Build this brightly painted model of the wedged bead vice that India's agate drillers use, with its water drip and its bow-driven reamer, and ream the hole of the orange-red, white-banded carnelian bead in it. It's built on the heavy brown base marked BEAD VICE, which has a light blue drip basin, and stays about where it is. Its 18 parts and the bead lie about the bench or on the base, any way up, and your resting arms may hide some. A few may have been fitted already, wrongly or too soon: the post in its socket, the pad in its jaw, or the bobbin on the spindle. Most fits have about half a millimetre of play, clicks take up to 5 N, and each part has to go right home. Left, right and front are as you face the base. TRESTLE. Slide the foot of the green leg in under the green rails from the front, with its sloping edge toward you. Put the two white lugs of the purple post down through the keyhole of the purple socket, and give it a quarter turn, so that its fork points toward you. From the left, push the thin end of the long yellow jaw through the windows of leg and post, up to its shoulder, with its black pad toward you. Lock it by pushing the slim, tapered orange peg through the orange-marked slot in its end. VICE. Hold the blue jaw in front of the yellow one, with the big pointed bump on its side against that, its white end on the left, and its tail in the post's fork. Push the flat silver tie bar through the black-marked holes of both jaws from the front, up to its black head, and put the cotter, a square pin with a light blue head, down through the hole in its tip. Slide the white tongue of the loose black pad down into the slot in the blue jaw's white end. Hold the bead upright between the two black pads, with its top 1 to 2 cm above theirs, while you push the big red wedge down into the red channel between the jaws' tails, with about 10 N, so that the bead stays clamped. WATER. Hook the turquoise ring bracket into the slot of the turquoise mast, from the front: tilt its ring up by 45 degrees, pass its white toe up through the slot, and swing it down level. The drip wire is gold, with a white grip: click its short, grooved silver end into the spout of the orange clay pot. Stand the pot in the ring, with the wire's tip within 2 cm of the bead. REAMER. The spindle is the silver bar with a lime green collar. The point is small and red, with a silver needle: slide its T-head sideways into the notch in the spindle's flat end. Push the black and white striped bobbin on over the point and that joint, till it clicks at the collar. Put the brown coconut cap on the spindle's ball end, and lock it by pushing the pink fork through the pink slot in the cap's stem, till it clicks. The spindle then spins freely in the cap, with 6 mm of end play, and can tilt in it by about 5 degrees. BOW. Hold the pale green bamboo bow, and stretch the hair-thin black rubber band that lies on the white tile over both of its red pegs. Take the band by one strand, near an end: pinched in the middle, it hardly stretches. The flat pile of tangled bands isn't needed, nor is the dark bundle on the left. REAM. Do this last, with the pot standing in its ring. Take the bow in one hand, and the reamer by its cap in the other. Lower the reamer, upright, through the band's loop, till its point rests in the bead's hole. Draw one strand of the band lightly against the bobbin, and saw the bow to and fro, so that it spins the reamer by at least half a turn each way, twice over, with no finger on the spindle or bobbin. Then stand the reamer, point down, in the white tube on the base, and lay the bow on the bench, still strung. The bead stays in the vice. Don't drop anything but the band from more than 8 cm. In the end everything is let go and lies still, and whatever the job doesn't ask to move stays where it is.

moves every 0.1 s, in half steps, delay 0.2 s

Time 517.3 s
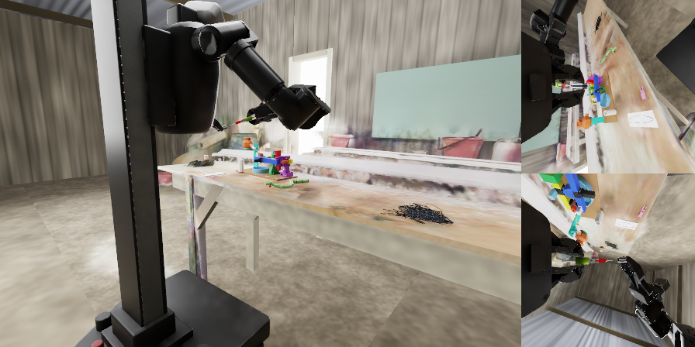C510 R484491578434523572468405500018e528489455 L454505569574566513473512596018e325442576

L507496503504504499490
L507496503
L507496505504502501490
L507496503
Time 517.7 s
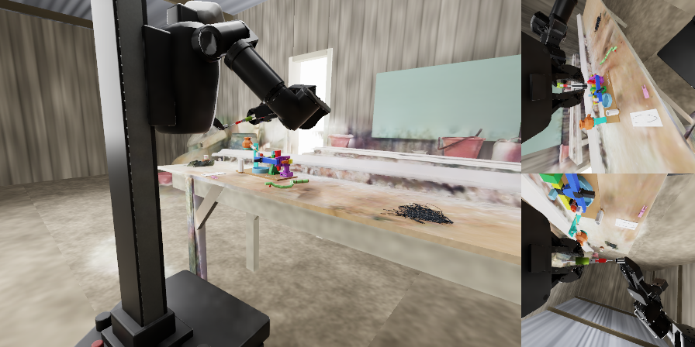C510 R484491578434523572468405500018e528489455 L455504569575565513475510596018e326442578

L502498502
hold
hold
hold
